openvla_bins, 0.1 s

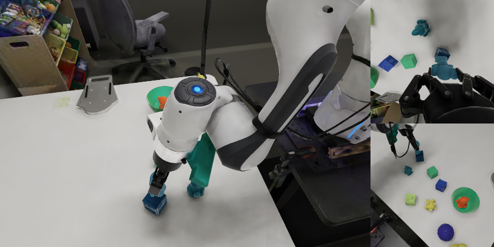R -73 155 630, -27 61 74, -27 69 -67, 71. Camera 726, 0 -67 -74

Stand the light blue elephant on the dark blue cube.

128 130 129 129 127 128 94
